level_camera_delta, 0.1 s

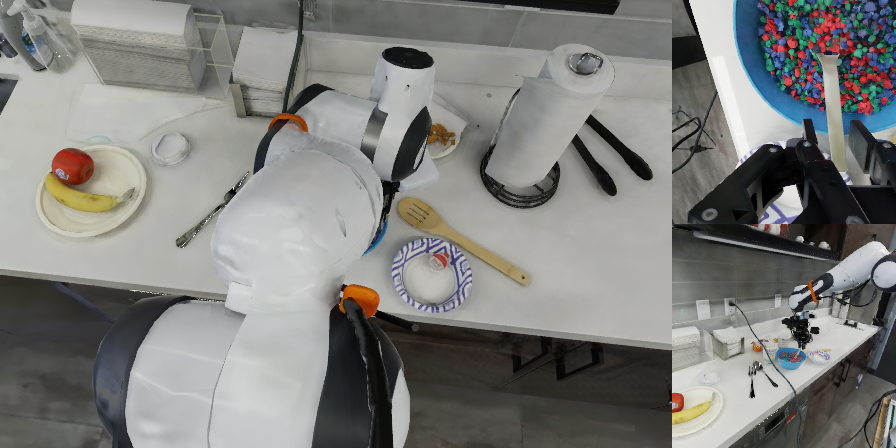R 79 811 415, -5 98 -20, 32 20 92, 32. Camera 915, 0 89 45, 100 0 0

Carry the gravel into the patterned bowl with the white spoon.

R500505503501500499501
